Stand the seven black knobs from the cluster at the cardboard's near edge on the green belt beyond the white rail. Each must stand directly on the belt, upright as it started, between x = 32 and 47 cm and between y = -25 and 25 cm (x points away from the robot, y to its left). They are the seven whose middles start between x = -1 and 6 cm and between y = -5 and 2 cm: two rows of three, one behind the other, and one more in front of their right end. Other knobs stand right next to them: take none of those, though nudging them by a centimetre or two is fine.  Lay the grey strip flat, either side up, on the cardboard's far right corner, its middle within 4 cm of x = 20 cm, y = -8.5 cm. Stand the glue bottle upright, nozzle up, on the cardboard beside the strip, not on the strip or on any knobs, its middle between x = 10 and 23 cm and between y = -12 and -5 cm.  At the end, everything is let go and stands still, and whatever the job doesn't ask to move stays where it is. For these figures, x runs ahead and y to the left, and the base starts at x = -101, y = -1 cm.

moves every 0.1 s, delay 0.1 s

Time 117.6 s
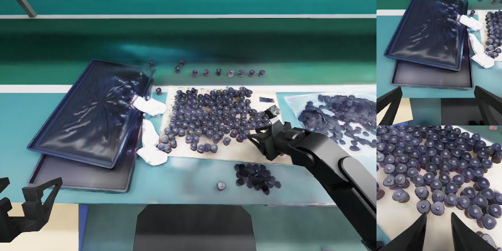C560 R551622310458569559580498560030e614590217 L426584267500570571600500500099e447594171

R499519497497500500500
R497518499
R497516498
R494511501
R491507503
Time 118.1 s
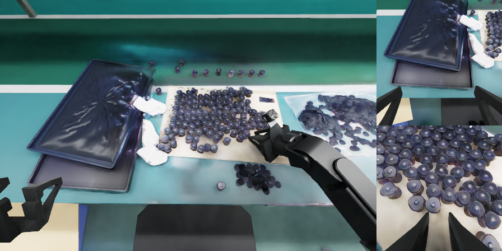C560 R552627310459570558580498559027e614590217 L426584267500570571600500500099e447594171

R489506505
R488504507
R488503508
R489504506
R490504503
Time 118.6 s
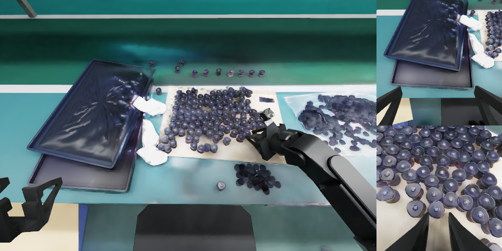C560 R550628312459571558580498559027e613591219 L426584267500570571600500500099e447594171

R492503501
R493503501
R492503501
R493503501
R494502501
R498501500
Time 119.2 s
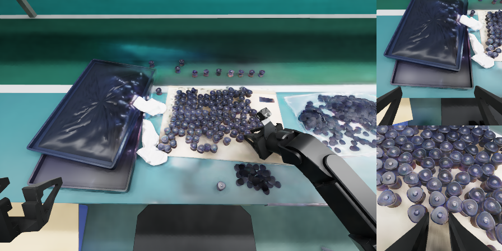C560 R549628313458571557580499560027e611592220 L426584267500570571600500500099e447594171

hold
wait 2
R499500501500500500495
R499500502500500500495
R500499502500500500490
R500499501500500500490
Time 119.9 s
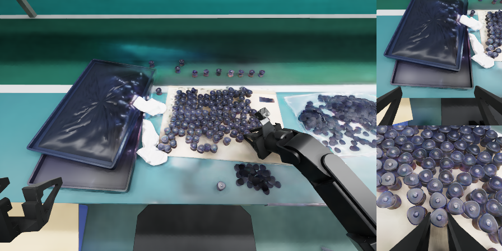C560 R548629313458571557580499559021e611593220 L426584267500570571600500500099e447594171

R500499500500499500490
R500499500500500500495
R502488499500500500495
R503477497500500500495
R504465500501500500505
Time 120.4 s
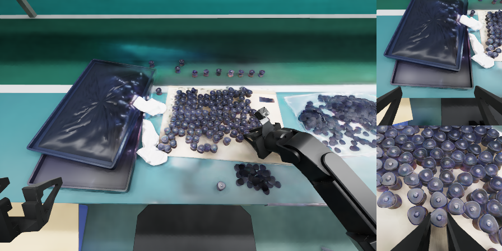C560 R548628313458572555580500560020e611593221 L426584267500570571600500500099e447594171

R506456504
R514466519504501499500
R520479532504503499500
R525490537502505499500
R522498524500504498500
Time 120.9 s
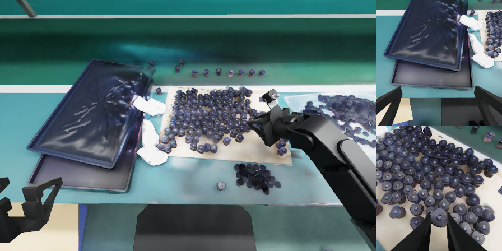C560 R550615319458570558581500559020e612592226 L426584267500570571600500500099e447594171

R522501523499504498500
R524501528500504499500
R528500537500505499500
R523499525500504499500
R523500524500504498500
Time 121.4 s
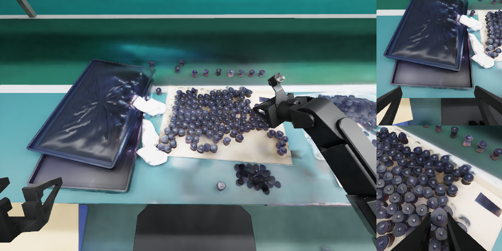C560 R557616333461571559584500554020e612591236 L426584267500570571600500500099e447594171

R524500528500504499500
R528501536500506499500
R521499526500504499500
R520502523500504499500
R521502527500504500500
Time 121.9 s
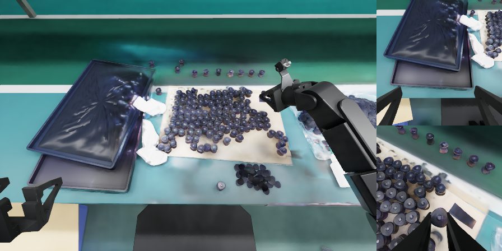C560 R565616345466571562587499549020e612588245 L426584267500570571600500500099e447594171

R525502534499505499500
R517499525500504500500
R514502523500503500500
R514505526499503500500
R519506532498504500500
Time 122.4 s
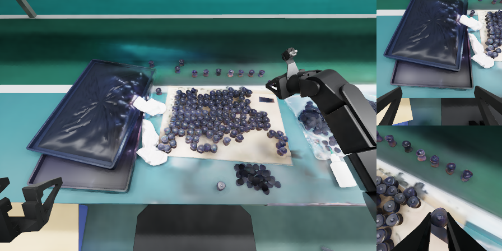C560 R574617358469571564590499545020e612585253 L426584267500570571600500500099e447594171

R514499525500503500500
R515503523500504500500
R515505526500504500500
R518508531498504500500
R514500524499503500500
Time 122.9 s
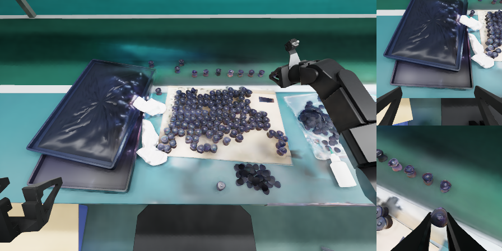C560 R581617372473571565592499540020e610581264 L426584267500570571600500500099e447594171

R515508522499504500500
R514515521499503500500
R513522518497504500500
R512512518499503500500
R508507509
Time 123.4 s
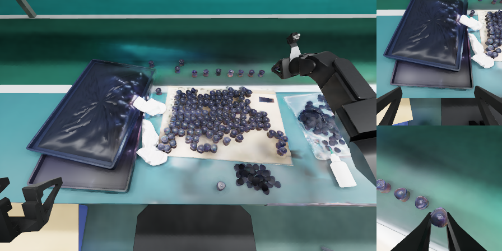C560 R587621384476570567594498535020e607576275 L426584267500570571600500500099e447594171

R505512503
R502514500
R500515499
R500510500
R500507501
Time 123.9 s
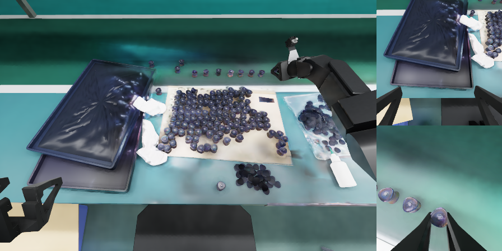C560 R589626385477571567594499534020e605574278 L426584267500570571600500500099e447594171

R501507501
R500507501
R500508501
R500505500
hold
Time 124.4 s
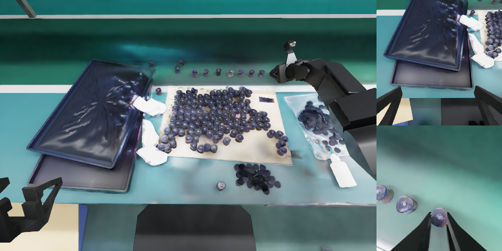C560 R589629386477571567594499534020e604573280 L426584267500570571600500500099e447594171

hold
hold
hold
R500485499500500500521
R500471497500500500521
R502454489501501501514
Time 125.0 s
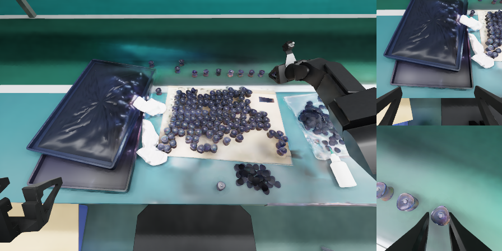C560 R588628385477573564594499535033e605573279 L426584267500570571600500500099e447594171

R513450477499502499500
R519464468496502497500
R517476466493503497500
R512485467492503498500
R512489466492502497500
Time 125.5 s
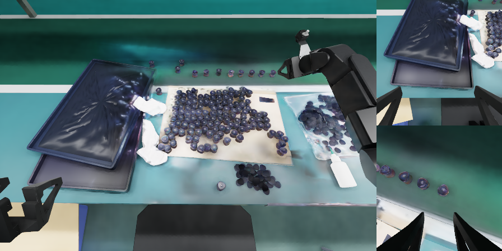C560 R591616372481581555595502530040e611577268 L426584267500570571600500500099e447594171

R515491465492502497500
R517491464492503497500
R514492477495502498500
R512492477495502498500
R514493469492503498500
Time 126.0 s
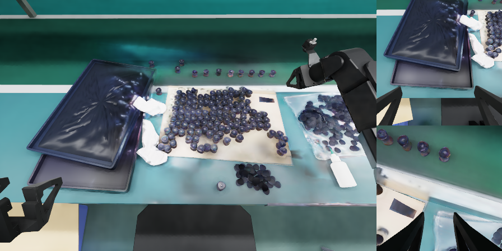C560 R594615357486590542596503527040e616579259 L426584267500570571600500500099e447594171

R517493462491503497500
R514494474495502497500
R511492477495502498500e521483486
R513492469492503498500e525478485
R520495459489501493500
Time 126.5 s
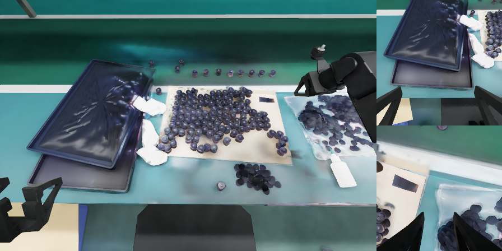C560 R598615344488595529598506520040e621577253 L426584267500570571600500500099e447594171

R510497473494500497500
R505497475494500498500e518480489
R510495468491502497500e523473488
R518494460489501494500
R510495474493501497500
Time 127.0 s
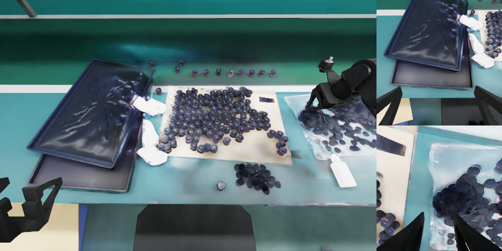C560 R604615329494599513599504516040e630568247 L426584267500570571600500500099e447594171

R506497474493500498500e516477491
R509495468491502498500e520469490
R518494460489501494500
R511494475494500497500
R507499471492500497500
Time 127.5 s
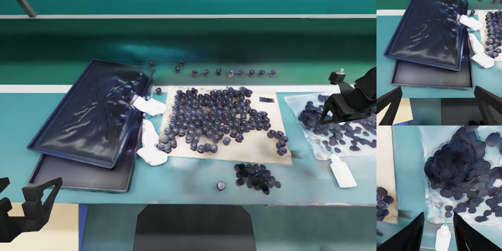C560 R608614315498600498599503511040e637558242 L426584267500570571600500500099e447594171

R507499465489502498500e514467494
R514496458488501496500
R512494474493500496500
R506495476494500498500e509474496
R505500469492501498500e508473496
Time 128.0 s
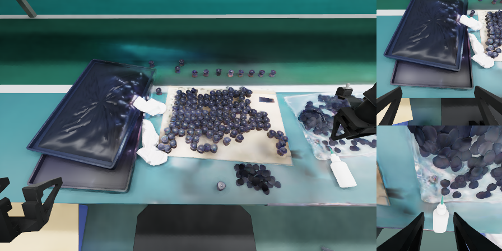C560 R611615301499599483600502507040e642547239 L426584267500570571600500500099e447594171

R512497468492500496500
R508495476494501498500
R504496484496500499500
R502500484e504480501
R502501484e504477502
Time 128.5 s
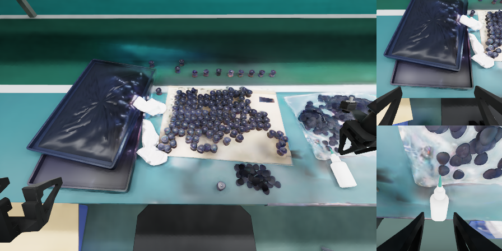C560 R613616291501596473600501505040e644540238 L426584267500570571600500500099e447594171

R506498485499499497500
R504497490
R501498490
R502499488
R502500486e502485499
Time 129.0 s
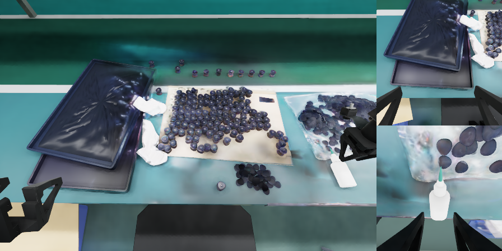C560 R614618287502596474600499505040e645536238 L426584267500570571600500500099e447594171

R502500486e502484501
R503496492
R503493498
R501495498
R501495497
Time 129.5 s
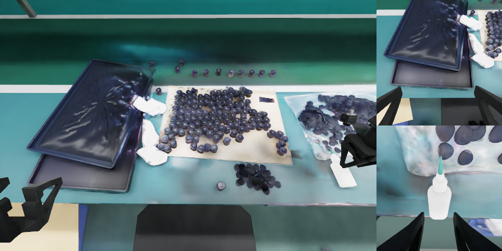C560 R614619283502596472600499505040e645533238 L426584267500570571600500500099e447594171

R501495497
R501495497
R502496498
R501497499
hold
hold
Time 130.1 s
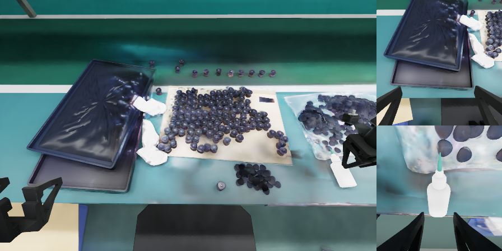C560 R614618283502596472600499505040e645532238 L426584267500570571600500500099e447594171

hold
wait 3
R500509503500501500522
R500517505500502501522
R499521506500502501512
R497517504
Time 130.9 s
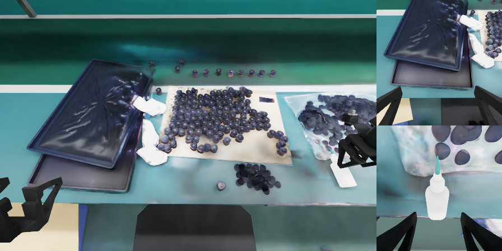C560 R615620284502596473600499504061e645533238 L426584267500570571600500500099e447594171

R496515502
R498514502
R498516501e497506510
R497515500e497505510
R498512501
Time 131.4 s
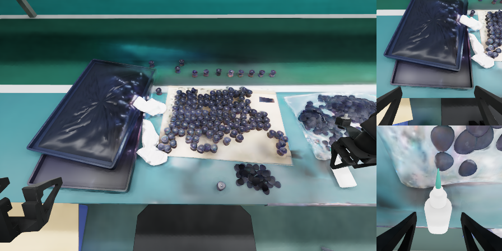C560 R614626283501596472600500504061e644536240 L426584267500570571600500500099e447594171

R499510505
R497512504
R497510502
R497508501
R497506501
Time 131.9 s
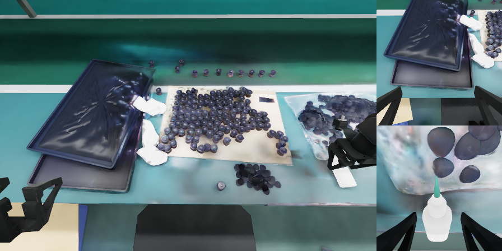C560 R614628284501596473600500503061e644537242 L426584267500570571600500500099e447594171

R497506501
R497506501
R497505501
R497503501
hold
hold
